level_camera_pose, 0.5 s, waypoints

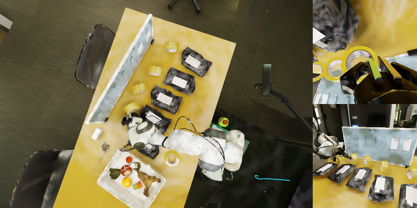R -208 1369 20, -32 76 56, -88 -1 -48, 22. Camera 1432, 0 100 7, 100 0 0
R448842255468576556412499452022

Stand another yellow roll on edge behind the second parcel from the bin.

R445844260467572561412500453001
